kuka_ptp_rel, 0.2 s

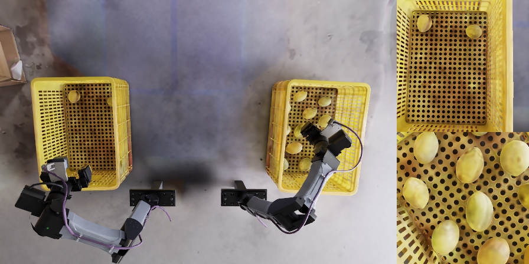R joints -45 110 77 -37 -5 -8, 315 -501 262, 31 -17 -94, -58 -82 -4, 78. L joints 58 91 109 -88 24 51, 227 444 505, 51 4 -86, 5 -100 -2, 93. Camera 489 -1 1500, -14 0 -99, 0 -100 0

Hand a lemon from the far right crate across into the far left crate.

R: PTP_REL {A1 1.04, A2 4.95, A3 0.52, A4 4.34, A5 2.14, A6 4.33}
R: GRIP(76.9)
